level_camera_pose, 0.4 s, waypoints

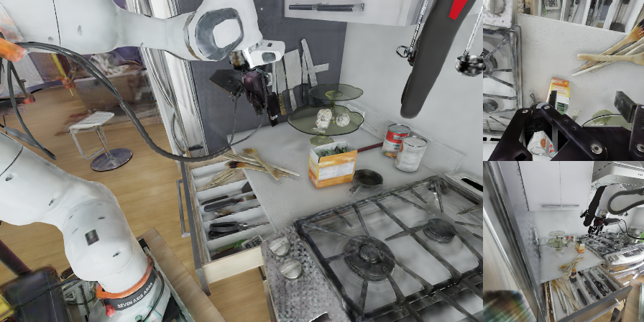R 46 302 640, 22 97 10, -43 0 90, 77. Camera 590, -6 57 82, 99 10 0
R511576410522597510457500590077

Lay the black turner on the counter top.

R486601425518598507463500593060
